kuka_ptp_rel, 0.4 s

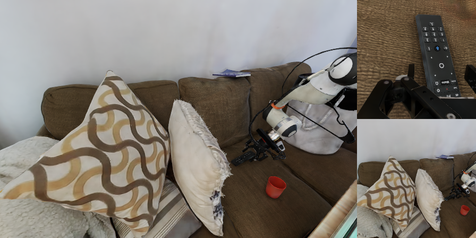R joints -31 76 7 -89 63 141 7, 532 -114 34, 24 62 -75, 97 -14 19, 71. Camera 138 671 791, 69 -45 -56, -51 -86 6

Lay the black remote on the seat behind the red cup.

PTP_REL {A1 0.09, A2 -5.15, A3 -0.58, A4 -4.80, A5 -0.06, A6 -0.11, A7 0.63}
GRIP(72.0)
